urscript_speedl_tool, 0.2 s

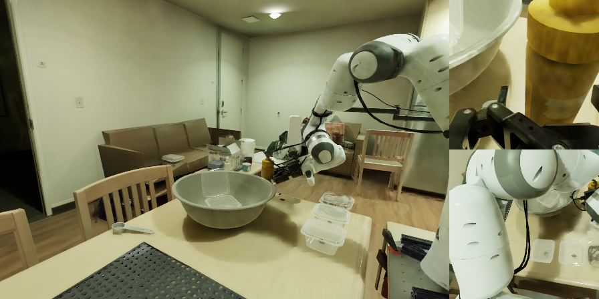R 201 375 1004, -88 43 22, 24 0 97, 88. Camera 463, 0 23 97, 100 -2 0

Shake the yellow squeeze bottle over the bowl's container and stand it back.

speedl(in_tool([-0.001, 0.000, 0.002, 0.00, 0.04, 0.00]), a=5)
rq_move(116)
